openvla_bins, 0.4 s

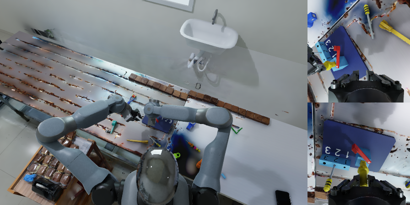R 16 62 1311, 8 7 99, -98 -16 9, 18. L -92 114 1282, 39 36 85, -78 62 9, 18. Camera 1229, 2 -56 -83

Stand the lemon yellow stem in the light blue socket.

128 128 129 128 128 128 77 128 128 128 128 128 128 46
